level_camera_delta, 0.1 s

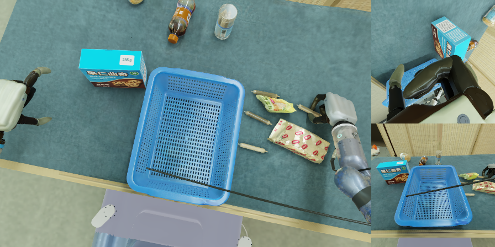R 414 797 220, -61 77 19, 33 3 94, 10, tips -25 103 103, -47 115 130, -43 83 84, -52 90 63, -65 85 49. L -321 624 209, 60 72 34, 14 -52 84, 106, tips 14 67 141, 28 160 148, 27 82 90, 50 87 92, 55 81 62. Camera 805, 3 97 22, 100 -3 0

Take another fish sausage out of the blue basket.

R501500500500500500518t498498504i499504502
